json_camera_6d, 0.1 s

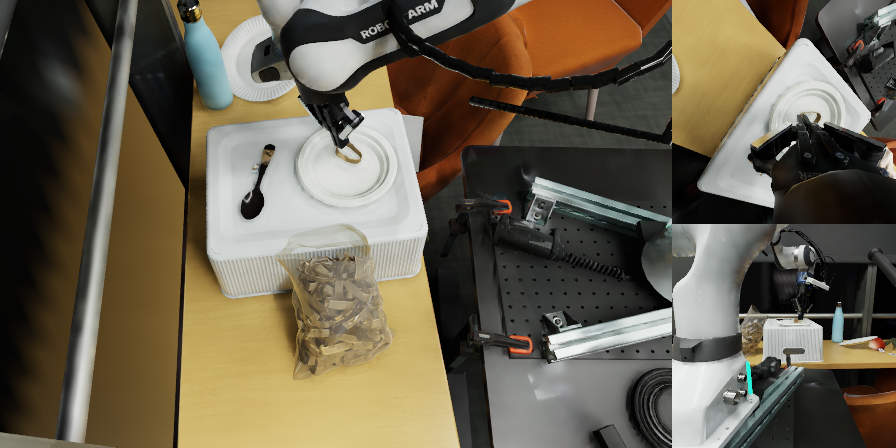R 8 -145 845, 23 53 82, 69 50 -52, 6. Camera 879, -1 -46 -89
{"arm": {"position": [0.008, -0.145, 0.845], "rotation": [0.687, -0.684, 0.245, 0.688, 0.504, -0.523], "gripper": 0.006}}

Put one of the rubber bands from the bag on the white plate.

{"arm": {"position": [0.003, -0.142, 0.848], "rotation": [0.679, -0.685, 0.263, 0.696, 0.489, -0.526], "gripper": 0.000}}
